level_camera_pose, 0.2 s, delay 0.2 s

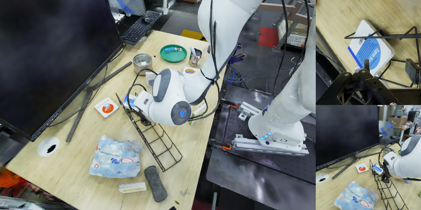R -91 617 414, -46 72 52, 14 64 -76, 58. Camera 684, 0 82 58, 100 0 0
R477654353454572552514564424058

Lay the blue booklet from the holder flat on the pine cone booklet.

R476654354453571553513565425058
